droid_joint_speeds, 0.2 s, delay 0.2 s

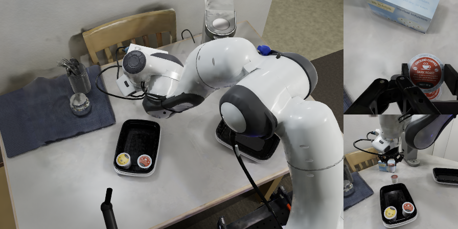R joints 9 36 4 -101 -45 148 -90, 717 120 126, 37 -26 -89, -67 -74 -6, 49. Camera -49 413 1159, 50 -25 -83, -45 -89 0

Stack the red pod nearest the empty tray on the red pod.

[-0.01, 0.01, 0.02, 0.02, 0.02, -0.04, -0.03, 0.90]
